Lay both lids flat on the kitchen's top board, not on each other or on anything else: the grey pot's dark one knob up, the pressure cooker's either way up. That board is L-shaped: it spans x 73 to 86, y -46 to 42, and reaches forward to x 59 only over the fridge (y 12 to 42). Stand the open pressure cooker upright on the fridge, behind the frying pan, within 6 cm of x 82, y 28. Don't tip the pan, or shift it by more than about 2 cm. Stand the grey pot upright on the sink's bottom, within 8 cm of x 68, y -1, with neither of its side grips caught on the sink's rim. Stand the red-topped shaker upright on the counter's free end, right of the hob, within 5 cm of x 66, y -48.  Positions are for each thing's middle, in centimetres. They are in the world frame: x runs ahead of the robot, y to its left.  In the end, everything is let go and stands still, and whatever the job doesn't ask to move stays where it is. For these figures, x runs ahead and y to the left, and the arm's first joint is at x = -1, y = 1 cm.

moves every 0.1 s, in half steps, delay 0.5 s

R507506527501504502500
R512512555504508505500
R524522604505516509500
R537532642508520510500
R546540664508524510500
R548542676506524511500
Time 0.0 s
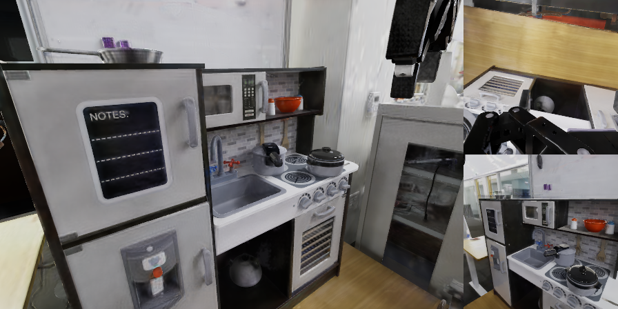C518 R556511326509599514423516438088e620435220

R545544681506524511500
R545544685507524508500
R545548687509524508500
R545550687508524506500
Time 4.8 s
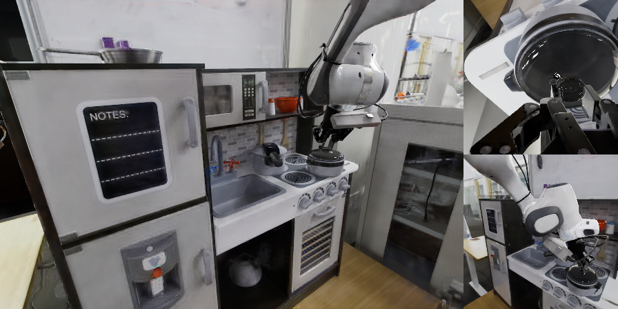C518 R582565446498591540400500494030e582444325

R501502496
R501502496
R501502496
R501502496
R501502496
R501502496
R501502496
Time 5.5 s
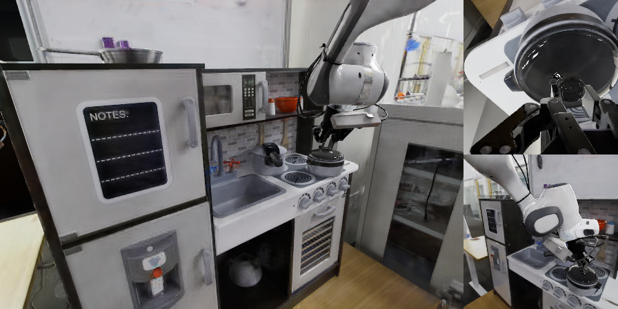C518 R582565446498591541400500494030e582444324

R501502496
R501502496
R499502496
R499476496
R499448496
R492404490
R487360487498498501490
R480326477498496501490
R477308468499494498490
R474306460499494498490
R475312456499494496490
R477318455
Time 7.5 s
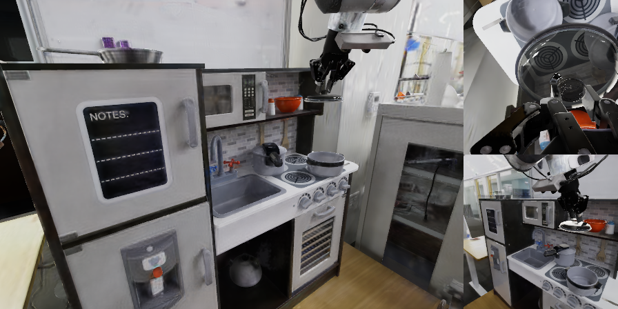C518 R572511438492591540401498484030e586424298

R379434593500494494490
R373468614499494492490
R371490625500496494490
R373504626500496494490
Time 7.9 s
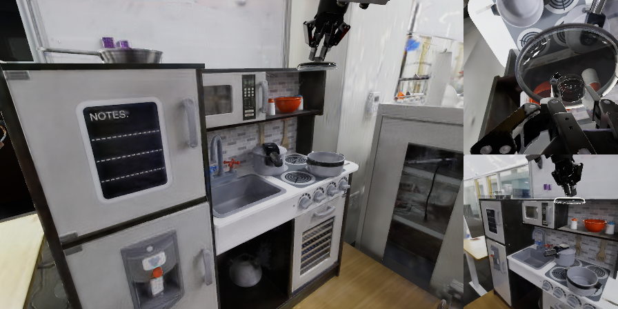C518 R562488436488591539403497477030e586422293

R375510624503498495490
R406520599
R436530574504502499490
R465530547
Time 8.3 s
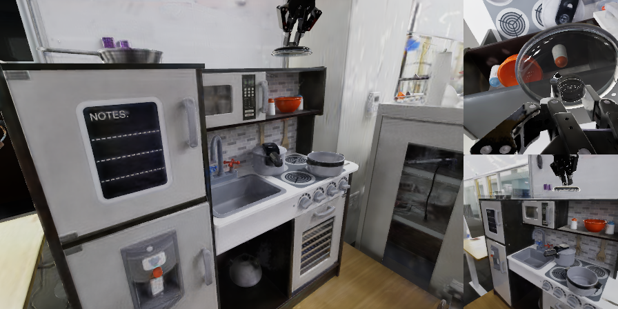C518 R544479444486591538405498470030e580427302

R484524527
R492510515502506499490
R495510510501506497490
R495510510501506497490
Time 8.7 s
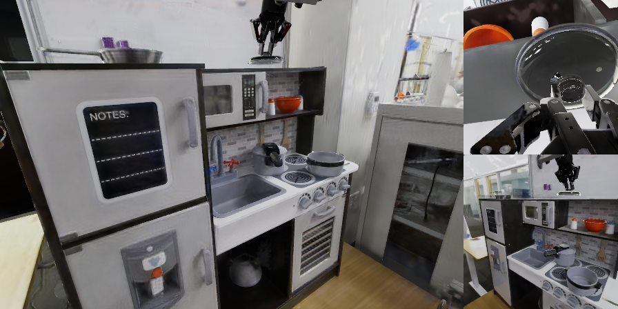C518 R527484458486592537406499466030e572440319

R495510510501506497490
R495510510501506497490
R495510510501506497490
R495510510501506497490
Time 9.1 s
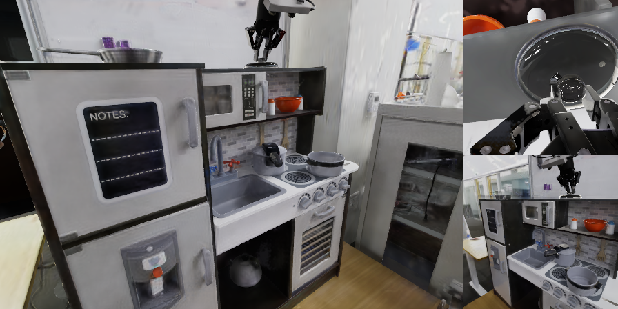C518 R525487461485592538406499465030e570445323

R495510510501506497490
R495510510501506497520
R495510510501506497520
R495510510501506497520
R495506510502506499513
R497498509502506499500
R498496507502506499500
R498496507
R500496506
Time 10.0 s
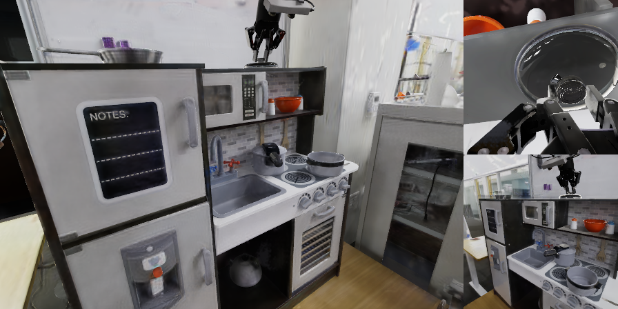C518 R525488461485592537406499465041e570445323

R499496504
R501496502
R503496501
R504496499
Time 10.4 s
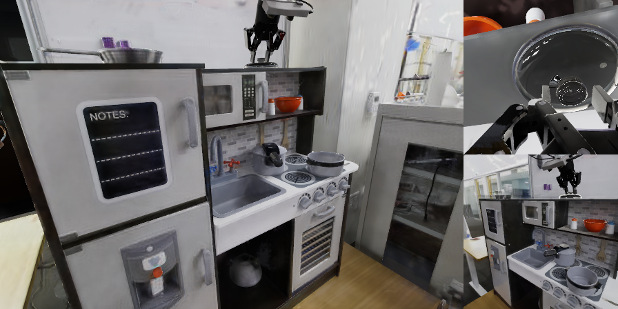C518 R524489462486592538406499467050e570446323

R511474477
R520452458
R551440432499498498506
R582436410499494498506
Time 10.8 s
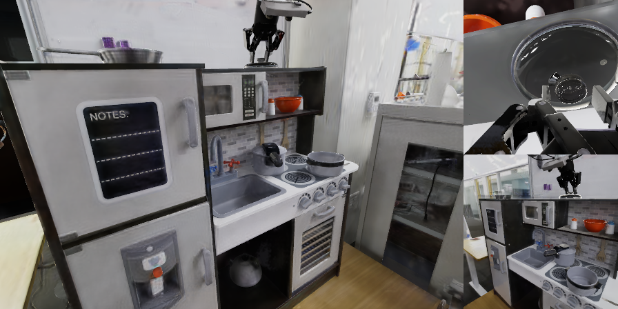C518 R524489462486591538405499468050e569447324

R619456395499490498513
R642480389500486500508
R654504388498484501515
R655518383499482503508
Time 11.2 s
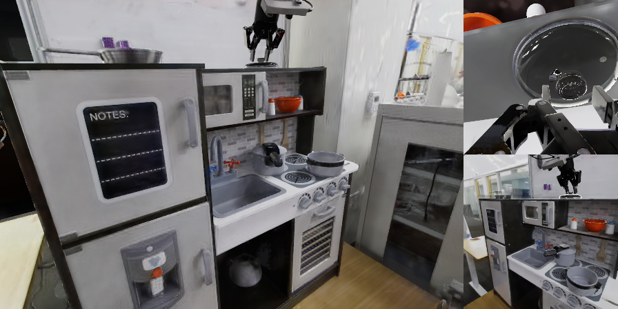C518 R525486462486591539405500468050e570445322

R646534386499482504514
R637546391502482506507
R626570403502484506512
R615588415504484505505
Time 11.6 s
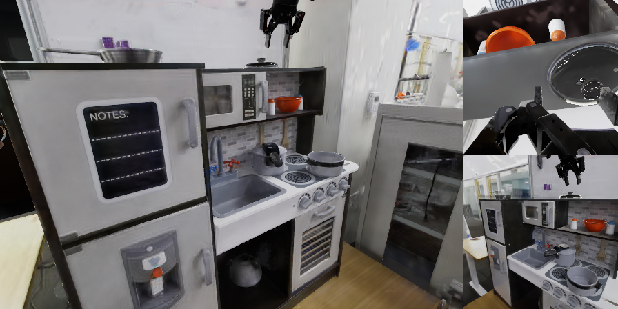C518 R541479454488591540406502467065e576434312

R597612436504488505507
R584628453504490505500
R564640470504494505500
R552646485506496504500
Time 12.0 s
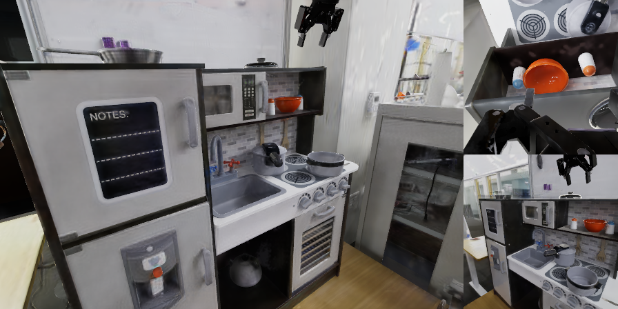C518 R565483444486591538408502462080e585425300

R546650499505498503500
R544654506
R546654512505500503500
R545654515505500503500
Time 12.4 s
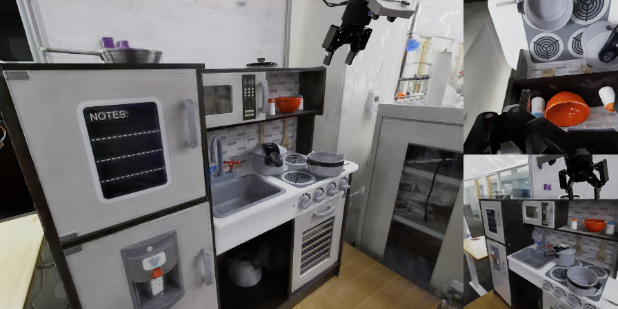C518 R582500438484591538409501459088e589423296

R546650516505500503500
R544646517
R535618516507498502500
R527592518507498502500
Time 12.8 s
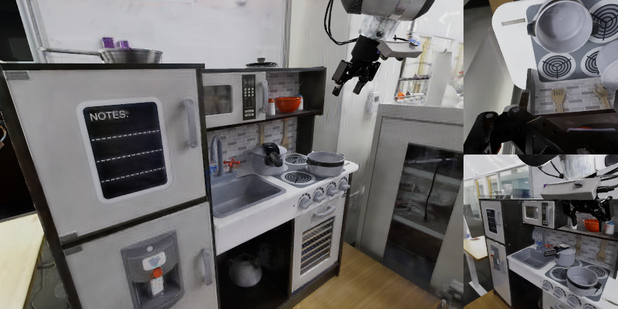C518 R591523438483591539408500460088e590426303

R512548517507498502500
R500516513505496503500
R493496511505496503500
R491488505505496503500
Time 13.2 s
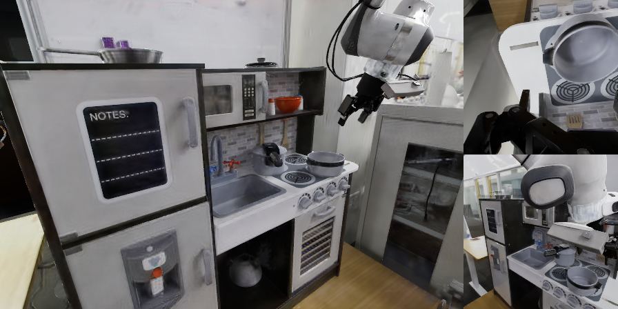C518 R599547440483590539407500462088e591433314

R492488503505496503500
R491492499
R495492497
R497494497
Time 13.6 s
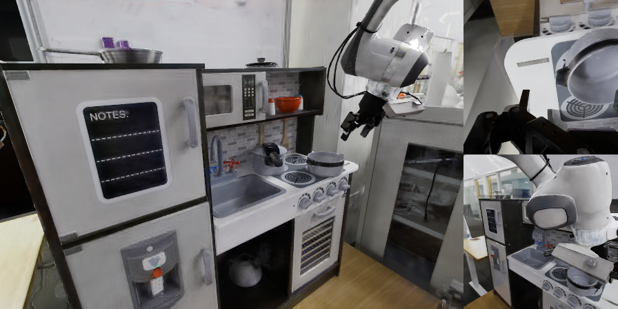C518 R602557442484590540407500463088e592438320

R498494494
R498494494
R497494492
R499496492
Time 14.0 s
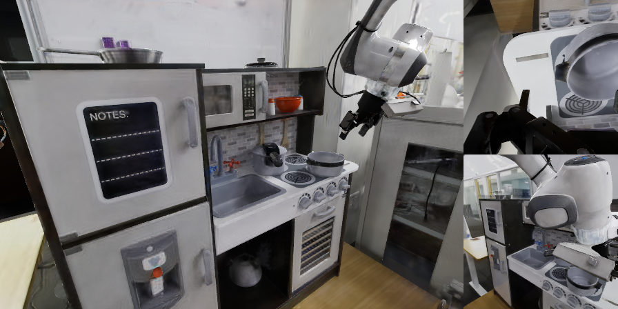C518 R601556443483590541408500462088e593438320

R499498492
R499500492
R500502494
hold
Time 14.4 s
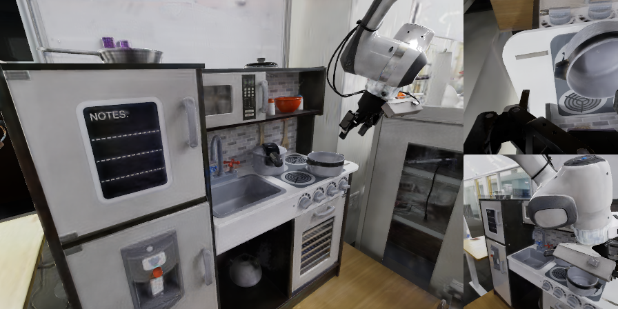C518 R601556443482589542408500461088e593438320

hold
hold
hold
hold
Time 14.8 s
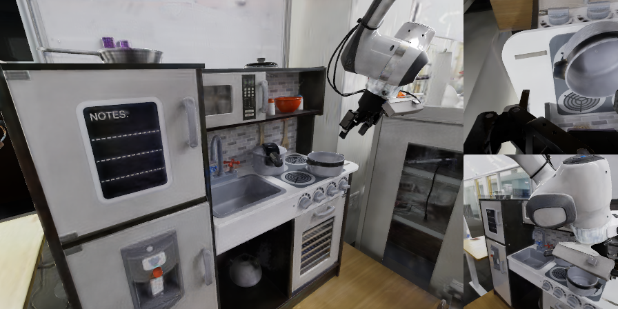C518 R601555442482589542408500461088e593438320

R496516514500500500488
R490534527500498500488
R485560543500496500474
R482582561500496500484
R487594563500498500481
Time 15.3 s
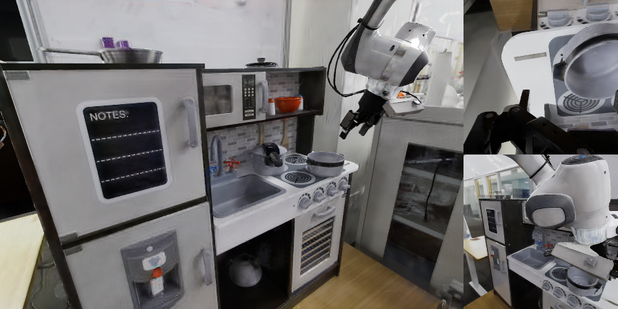C518 R601555442482589541408500461088e593438319

R493596561502498499491
R497588554
R499578547
R502554539
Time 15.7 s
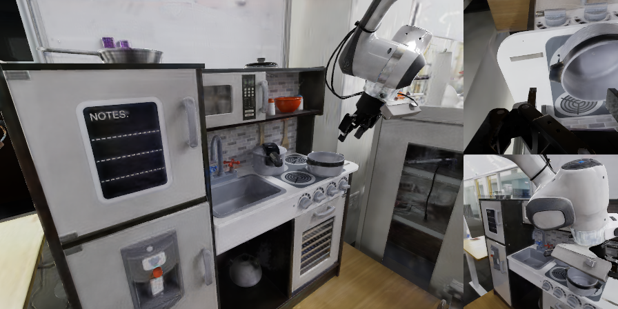C518 R599558443481589541408499460070e593440321

R502532533
R503518528
R504510524
R503510520
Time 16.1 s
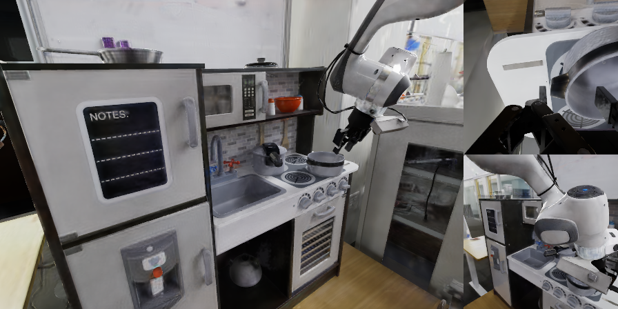C518 R597570447481590540409500459056e593447328

R502512518
R501514515500500500460
R501512510500500500460
R500508506500500500460
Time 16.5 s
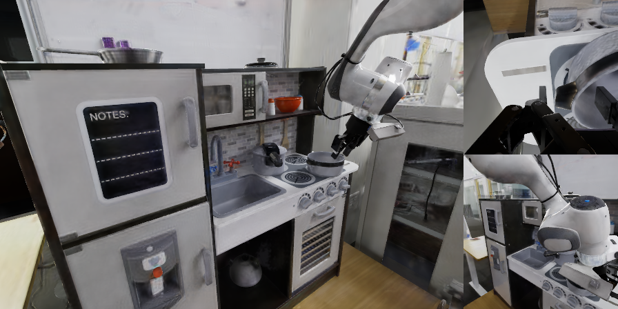C518 R597574450482589541409500459056e593451331

R499502503500500500460
R500496500500500500466
R499496498498500501476
R499496496498500501476
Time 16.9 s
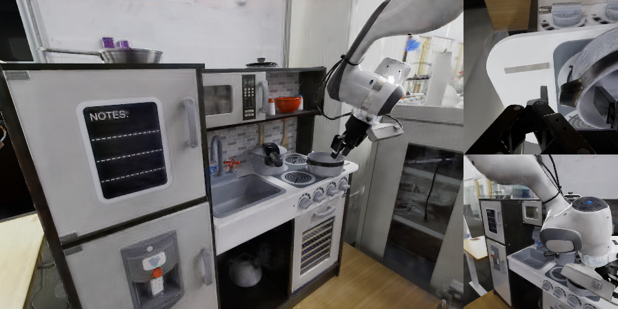C518 R597575451482589541409500459049e594453332

R499496496498500501476
R499496496
R499498496
R499498496
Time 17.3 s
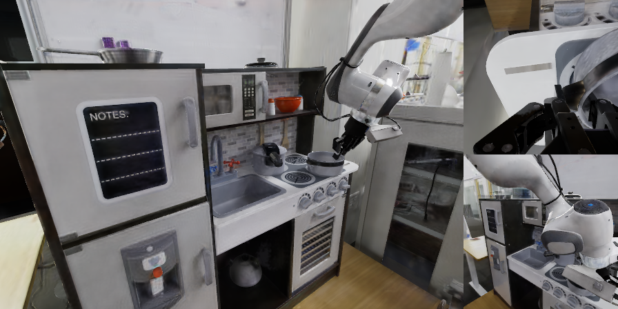C518 R597576452482589542409500459024e594454333

R501498496
R501498496
R501498497
R501496497
R501496497
R501496497
R499496498
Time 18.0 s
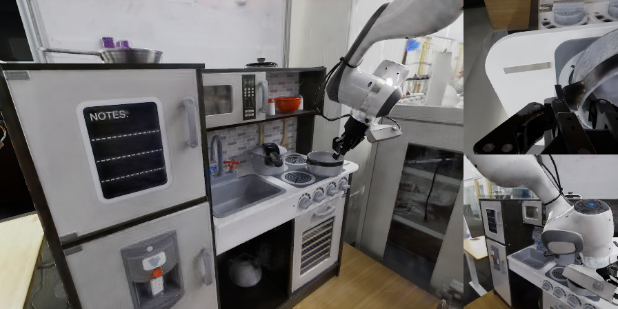C518 R597576452481589541409500459024e594454333

R499496498
hold
hold
hold
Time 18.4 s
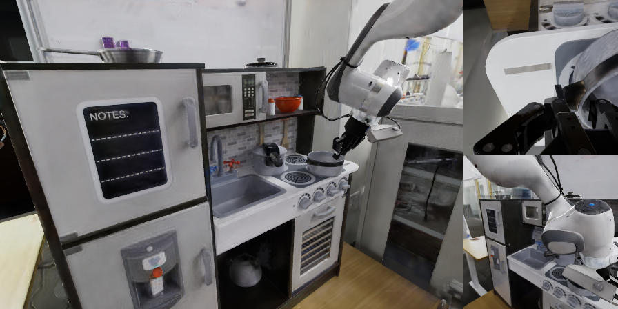C518 R597576452481589541409500459024e594454333

R499502496
R499502496
R499502496
hold
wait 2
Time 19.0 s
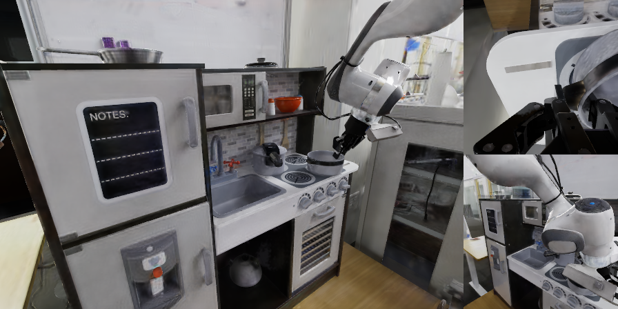C518 R597575452481589541409499459024e594454333

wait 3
R499472496
R497444492
R493404485
R488372477
R468362454
R450364432499502503490
